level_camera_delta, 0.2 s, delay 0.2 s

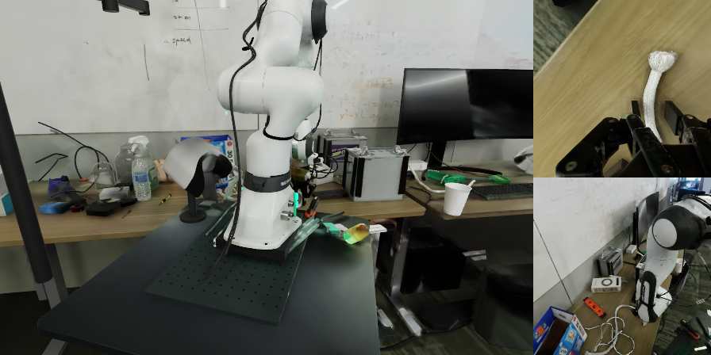R 140 504 1150, 5 100 7, -82 0 57, 36. Camera 525, 0 33 94, 100 0 0

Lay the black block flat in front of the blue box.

R514456516499522502540
